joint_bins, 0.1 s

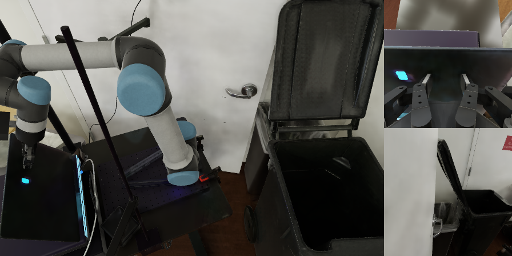R joints -19 -77 79 62 81 -198, -534 4 338, -47 0 -88, -1 100 1, 45. Camera -208 -623 1014, 25 61 -75, 93 -38 0

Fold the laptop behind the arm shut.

129 130 127 127 128 129 135
